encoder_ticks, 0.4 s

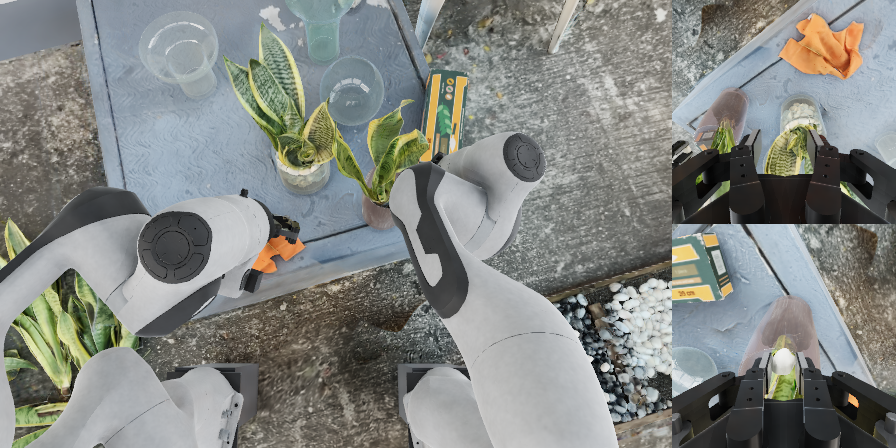R joints -13 -25 19 -155 35 138 41, 417 -198 536, 19 27 -94, -95 29 -11, 21. L joints -52 -51 13 -153 22 122 104, 321 74 683, 35 -12 -93, 33 95 0, 42. Camera 113 -47 1406, 26 2 -96, 0 -100 -2
1897,1762,2265,285,2450,3620,2509,21,1456,1465,2200,304,2302,3435,3228,42

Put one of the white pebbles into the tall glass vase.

1902,1795,2270,312,2460,3631,2511,0,1456,1465,2200,304,2302,3435,3228,42
